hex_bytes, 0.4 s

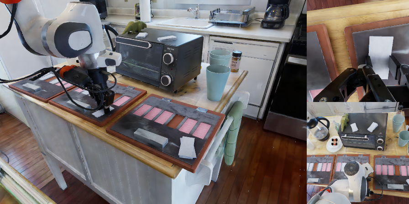R -196 383 587, 0 100 0, -74 0 67, 34. Camera 410, -2 52 85, 100 3 0

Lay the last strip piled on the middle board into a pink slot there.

7D580375A7FE8017D6FFC
